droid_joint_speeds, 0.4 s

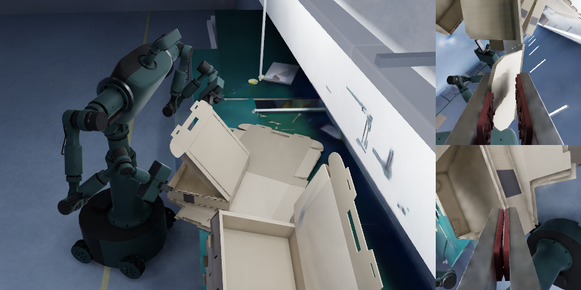R joints 132 -65 78 130 56 -90 -117, 277 -309 163, 28 62 -73, -29 -67 -68, 0. L joints -110 -103 86 -154 -71 97 -89, 267 184 302, 27 -96 -10, 66 11 74, 11. Camera 910 -1477 1277, -28 78 -56, 94 34 0

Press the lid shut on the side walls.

[0.00, 0.00, 0.00, 0.00, 0.00, 0.00, 0.00, 1.00, 0.18, -0.02, -0.04, 0.02, -0.06, -0.01, 0.37, 0.88]
